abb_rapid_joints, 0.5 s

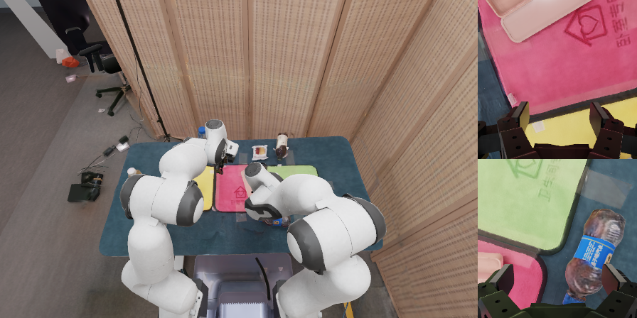R joints 28 -3 -8 -152 -27 142 68, 388 -148 124, 3 -29 -96, -94 -33 7, 85. L joints -23 17 8 -119 -6 137 49, 571 88 159, 2 -4 -100, -97 26 -3, 59. Camera -116 -26 1214, 57 3 -82, 1 -100 -2
T_ROB_R: MoveAbsJ [28.1,-2.7,-8.0,-151.5,-27.0,141.6,67.5], vmax, fine, tool0;
T_ROB_R: g_MoveTo 84.7;
T_ROB_L: MoveAbsJ [-23.3,17.1,8.1,-118.5,-6.4,136.8,49.1], vmax, fine, tool0;
T_ROB_L: g_MoveTo 59.2;

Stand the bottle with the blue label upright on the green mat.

T_ROB_R: MoveAbsJ [28.4,-7.2,-5.1,-155.3,-26.6,136.8,86.9], vmax, fine, tool0;
T_ROB_R: g_MoveTo 84.9;
T_ROB_L: MoveAbsJ [-24.6,14.6,9.9,-119.8,-3.4,133.9,46.1], vmax, fine, tool0;
T_ROB_L: g_MoveTo 59.8;
